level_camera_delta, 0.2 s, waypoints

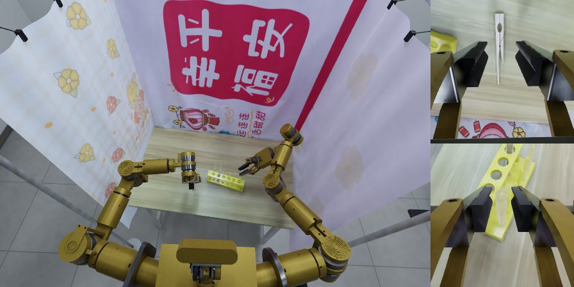R 182 1206 607, -64 77 -8, -12 0 99, 23. L -106 1254 564, -4 94 33, -99 0 -11, 33. Camera 1358, 2 83 55, 100 -2 0

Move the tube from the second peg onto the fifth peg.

R500497500500500500501 L500500500500500500502
